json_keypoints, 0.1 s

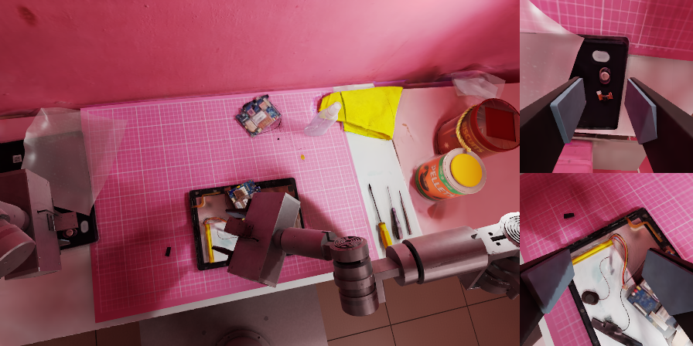R 361 15 58, 24 49 -84, 87 -49 -4, 69. L 415 324 61, 0 1 -100, -100 -9 0, 40. Camera 317 78 743, 21 -21 -95, -18 -97 17
{"right": {"points": [332.8, -43.7, 158.3, 322.2, 37.1, 59.5, 400.0, -6.6, 55.9]}, "left": {"points": [415.3, 322.7, 180.6, 385.1, 321.0, 60.7, 444.6, 326.2, 60.5]}}

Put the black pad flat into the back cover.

{"right": {"points": [334.6, -112.3, 170.8, 328.0, -37.8, 66.9, 400.8, -88.7, 63.9]}, "left": {"points": [415.3, 322.7, 180.5, 384.9, 321.0, 60.6, 444.5, 326.2, 60.4]}}
